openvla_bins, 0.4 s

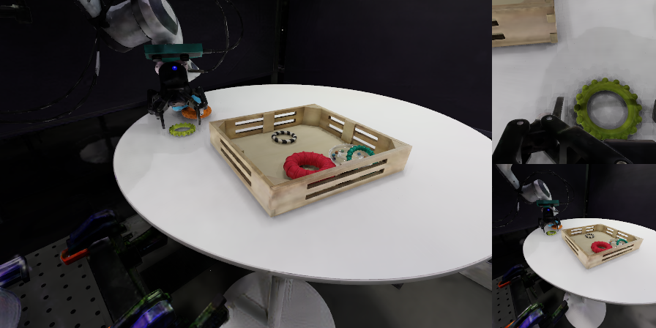R -165 -101 645, 22 94 -25, -95 16 -26, 88. Camera 267, -1 -85 -52

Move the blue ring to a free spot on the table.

123 65 151 171 144 119 228
